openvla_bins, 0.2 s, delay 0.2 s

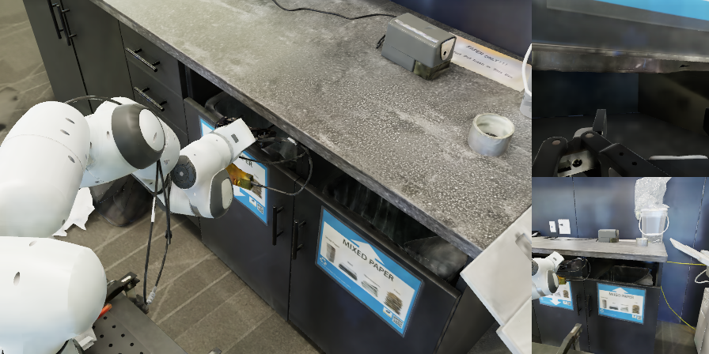R -20 -141 1408, 45 -38 81, -89 -31 35, 88. Camera 752, 0 -71 -70

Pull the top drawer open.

116 134 107 117 124 133 213
